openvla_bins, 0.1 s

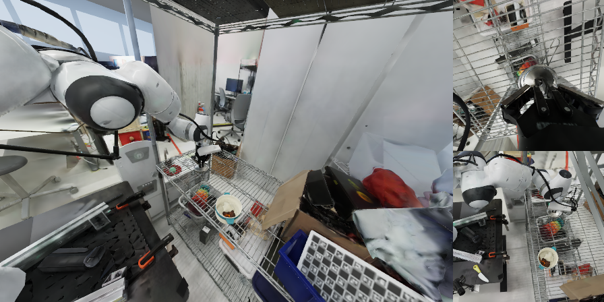R -169 97 849, -11 86 49, -81 21 -55, 16. Camera 576, 11 -86 -50

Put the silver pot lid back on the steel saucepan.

128 129 129 128 128 128 1
